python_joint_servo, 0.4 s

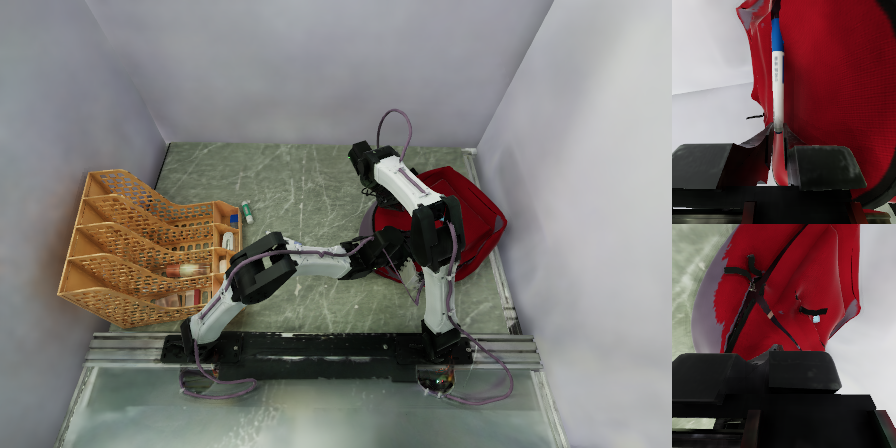R joints 24 121 105 -72 39 24, 387 -234 127, 29 -56 -78, -10 -82 56, 0. L joints -68 131 88 18 -4 84, 297 -254 103, 43 -80 -41, -27 32 -91, 14. Camera -185 -18 960, 52 -2 -85, 0 -100 3
right.servo_j([0.423, 2.105, 1.827, -1.250, 0.678, 0.414])
right.gripper.move(0.000)
left.servo_j([-1.185, 2.280, 1.543, 0.308, -0.077, 1.461])
left.gripper.move(0.014)

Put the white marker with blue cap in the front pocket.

left.servo_j([-1.172, 2.245, 1.522, 0.270, -0.064, 1.448])
left.gripper.move(0.000)
